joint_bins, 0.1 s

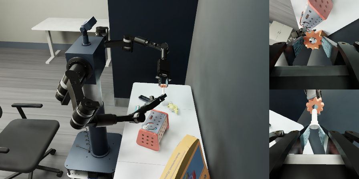R joints -30 34 -93 34 -24 -7, 551 -68 298, 56 82 -7, 65 -39 65, 26. L joints 4 66 -53 36 -64 56, 549 6 348, 1 -85 -53, 93 21 -31, 50. Camera 478 -1311 1198, -9 82 -56, 99 11 0

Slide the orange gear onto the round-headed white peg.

128 128 128 128 128 128 35 128 128 128 128 128 128 117
